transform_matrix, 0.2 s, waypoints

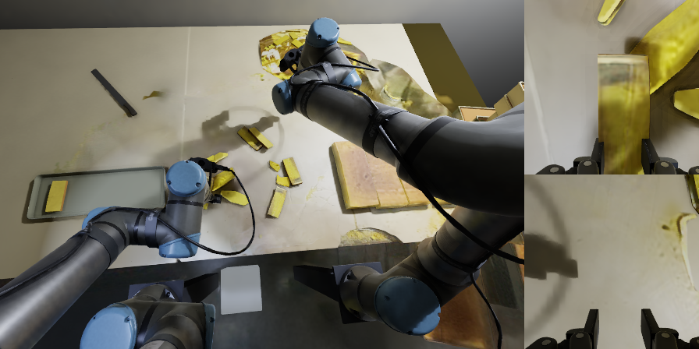R 677 -188 104, 18 0 -98, 63 -77 11, 39. L 328 178 47, 13 9 -99, -22 -97 -12, 34. Camera 130 20 765, 36 -7 -93, -8 -100 4
right matrix: 0.759 0.626 0.179 0.677 0.636 -0.772 -0.001 -0.188 0.138 0.114 -0.984 0.104; gripper: 0.039
left matrix: 0.966 -0.221 0.133 0.328 -0.234 -0.968 0.090 0.178 0.109 -0.118 -0.987 0.047; gripper: 0.034

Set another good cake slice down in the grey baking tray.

right matrix: 0.741 0.657 0.138 0.625 0.663 -0.748 0.000 -0.165 0.103 0.092 -0.990 0.105; gripper: 0.040
left matrix: 0.961 -0.238 0.144 0.333 -0.253 -0.963 0.099 0.249 0.115 -0.131 -0.985 0.048; gripper: 0.000
